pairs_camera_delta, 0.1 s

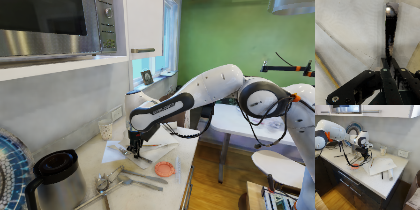R -108 263 807, -1 93 36, -42 33 -85, 9. Camera 554, 1 -93 -36

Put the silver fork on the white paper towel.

position x=+3 y=+0 z=-3 rotation rx=-0.4 ry=+0.3 rz=-0.3 grip=-9
